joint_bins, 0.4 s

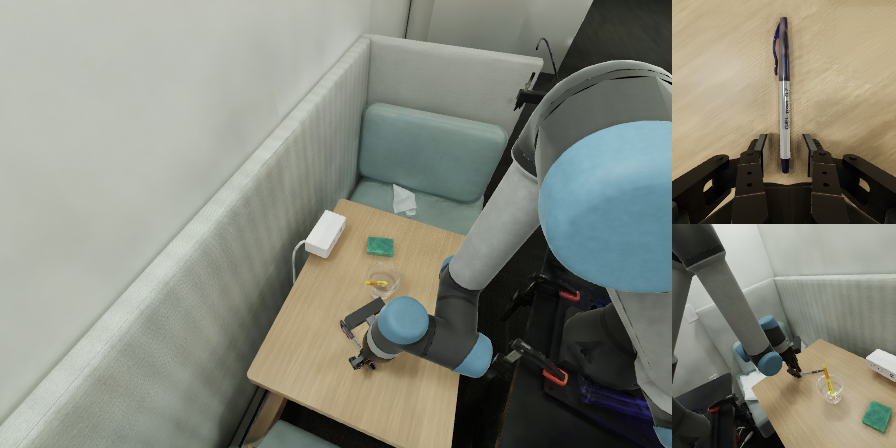R joints -167 -45 133 -184 -95 38, 400 209 27, 12 -6 -99, -43 -90 0, 31. Camera 362 502 817, 31 -58 -75, -85 -53 6

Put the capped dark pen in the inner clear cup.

128 129 128 127 128 128 93
